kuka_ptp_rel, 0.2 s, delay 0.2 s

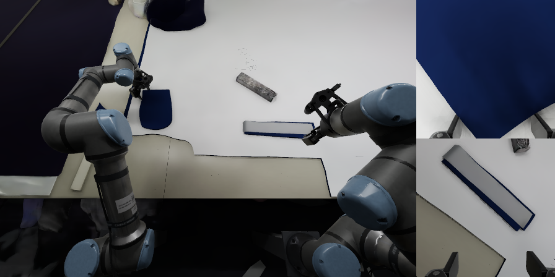R joints -54 -64 -113 -82 73 -4, 407 -364 330, 31 -13 -94, 57 -77 29, 75. L joints -80 -144 -56 -71 90 129, 820 403 14, -1 0 -100, -87 50 1, 78. Camera 121 1 875, 42 1 -91, 1 -100 -1

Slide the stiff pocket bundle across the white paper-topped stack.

R: PTP_REL {A1 7.47, A2 -4.49, A3 -0.79, A4 -1.48, A5 -2.98, A6 -8.61}
R: GRIP(60.8)
L: PTP_REL {A1 -1.31, A2 3.73, A3 -7.02, A4 3.29, A5 0.00, A6 -1.30}
L: GRIP(77.6)
